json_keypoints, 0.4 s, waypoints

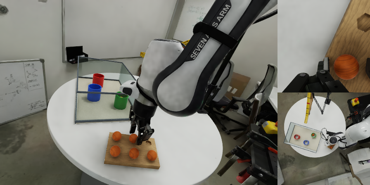R 501 112 38, 0 -1 -100, -89 46 0, 52. Camera 342 450 397, 45 -78 -44, -77 -58 25
{"arm": {"points": [500.7, 113.3, 157.9, 532.8, 95.5, 38.0, 468.6, 128.7, 37.7]}}

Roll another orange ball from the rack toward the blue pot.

{"arm": {"points": [503.8, 114.2, 151.1, 515.7, 107.4, 31.0, 491.0, 120.2, 31.1]}}
